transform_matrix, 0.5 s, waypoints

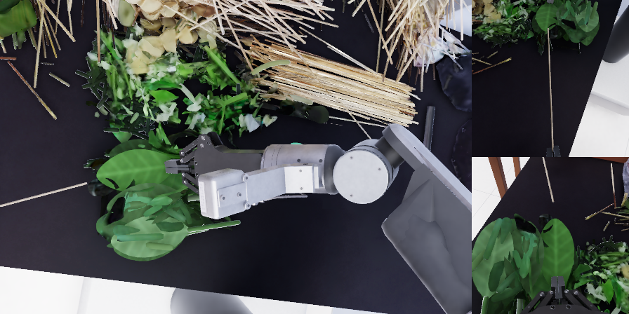R 258 154 67, -14 74 -66, 96 27 10, 0. L 128 448 110, 18 -37 -91, -90 -43 0, 2. Camera 264 237 715, 3 -25 -97, 19 -95 25
right matrix: -0.258 0.956 -0.140 0.258 0.617 0.275 0.737 0.154 0.743 0.104 -0.661 0.067; gripper: 0.000
left matrix: 0.392 -0.903 0.177 0.128 -0.825 -0.430 -0.367 0.448 0.407 -0.002 -0.913 0.110; gripper: 0.002

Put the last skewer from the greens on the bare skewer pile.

right matrix: -0.258 0.956 -0.140 0.252 0.617 0.275 0.737 0.137 0.743 0.104 -0.661 0.085; gripper: 0.040
left matrix: 0.388 -0.905 0.177 0.143 -0.824 -0.426 -0.372 0.423 0.412 -0.002 -0.911 0.111; gripper: 0.001
